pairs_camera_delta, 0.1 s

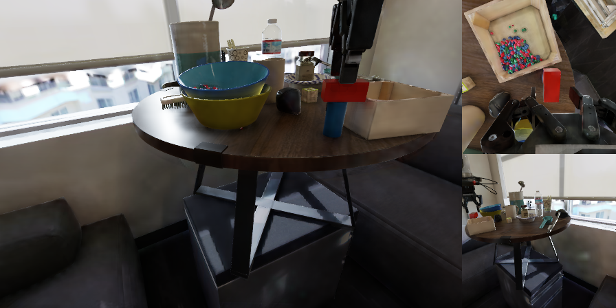R 170 -121 343, 6 88 47, -20 47 -86, 64. Camera 162, -5 -88 -47

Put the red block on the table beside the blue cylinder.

position x=+6 y=+13 z=+6 rotation rx=+0.4 ry=-0.1 rz=+0.3 grip=-1
